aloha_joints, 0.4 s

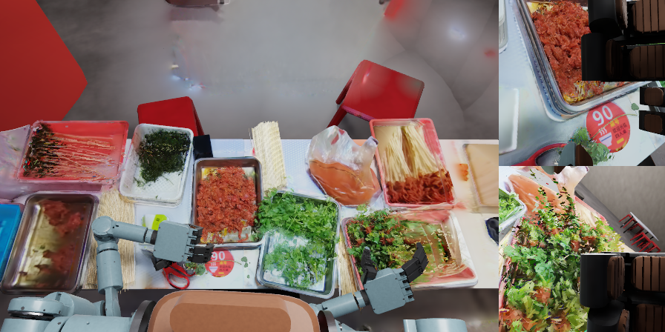R joints 87 -94 35 67 -100 -130 -38, 273 -417 229, 78 -1 -63, -2 100 -3, 123, tips -77 -50 122, -115 -189 105, -91 -202 101, -14 -82 62, 6 -92 53. L joints -89 -89 -110 84 -80 -116 -54, 277 169 129, 32 -1 -95, 19 -98 8, 67, tips -75 70 111, -86 149 115, -63 160 113, -12 82 61, 8 92 53. Camera 16 -19 1273, 45 1 -89, 5 -100 1
[-1.557, -1.557, -1.917, 1.461, -1.404, -2.028, -0.938, 0.46, -0.075, 0.070, 0.111, -0.086, 0.149, 0.115, -0.063, 0.160, 0.113, -0.012, 0.082, 0.061, 0.008, 0.092, 0.053, 1.514, -1.648, 0.607, 1.173, -1.744, -2.268, -0.661, 0.85, -0.077, -0.050, 0.122, -0.115, -0.189, 0.105, -0.091, -0.202, 0.101, -0.014, -0.082, 0.062, 0.006, -0.092, 0.053]

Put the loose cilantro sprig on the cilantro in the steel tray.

[-1.713, -1.459, -1.714, 1.134, -1.303, -2.072, -0.584, 0.47, -0.075, 0.071, 0.110, -0.086, 0.148, 0.115, -0.063, 0.160, 0.113, -0.012, 0.082, 0.061, 0.008, 0.092, 0.053, 1.514, -1.648, 0.607, 1.173, -1.744, -2.268, -0.661, 0.87, -0.077, -0.050, 0.121, -0.115, -0.189, 0.105, -0.091, -0.201, 0.101, -0.014, -0.082, 0.062, 0.006, -0.092, 0.053]
